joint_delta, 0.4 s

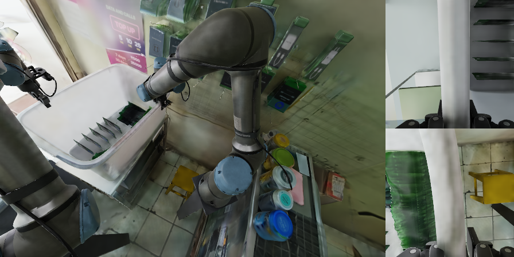R joints -68 -123 -108 -39 92 71, 584 -209 -36, 0 -1 -100, -76 -65 1, 26. L joints -73 -136 -81 -53 92 66, 725 391 -30, 0 0 -100, -76 -65 0, 25. Camera -59 -40 663, 49 -36 -80, -37 -91 19

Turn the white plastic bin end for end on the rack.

R500507501493500500474 L500505501496501500475
